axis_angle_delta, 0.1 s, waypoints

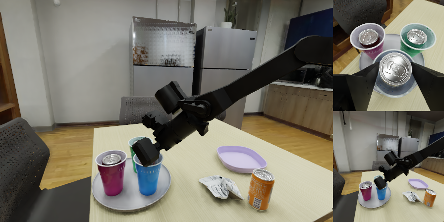R 442 291 142, 59 39 -71, 55 -84 0, 54. Camera 19 425 393, 88 -39 -26, -40 -92 3

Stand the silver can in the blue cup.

position: 0.0 0.0 -0.7; rotation: -0.48 0.18 0.86 0.1; gripper: 4.7
